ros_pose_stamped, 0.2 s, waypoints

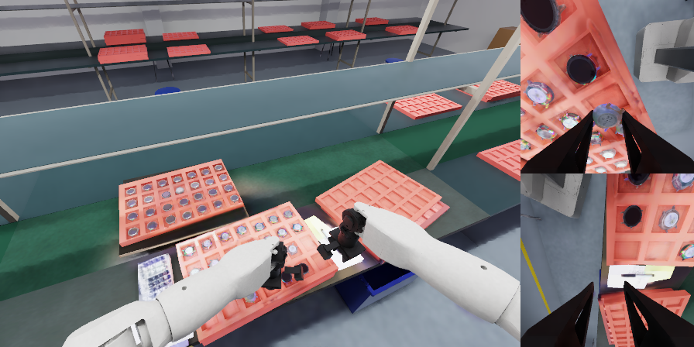R 563 -229 198, -1 0 -100, 90 43 -1, 46. L 505 13 113, 0 0 -100, -100 8 0, 42. Base. Camera 157 60 948, 74 -1 -68, -1 -100 1
right_pose: {position: {x: 0.5627, y: -0.2288, z: 0.1977}, orientation: {x: -0.532, y: -0.847, z: 0.003, w: 0.003}}
right_gripper: {position: 0.0458}
left_pose: {position: {x: 0.5048, y: 0.0133, z: 0.1135}, orientation: {x: -0.679, y: 0.735, z: -0.001, w: 0.001}}
left_gripper: {position: 0.0422}
base: {forward: 0.0000, left: 0.0000, turn_left: 0.000}

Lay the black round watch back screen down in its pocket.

right_pose: {position: {x: 0.5627, y: -0.2288, z: 0.1977}, orientation: {x: -0.533, y: -0.846, z: 0.002, w: 0.003}}
right_gripper: {position: 0.0462}
left_pose: {position: {x: 0.5088, y: 0.0153, z: 0.1135}, orientation: {x: -0.680, y: 0.733, z: -0.005, w: 0.005}}
left_gripper: {position: 0.0323}
base: {forward: 0.0000, left: 0.0000, turn_left: 0.001}
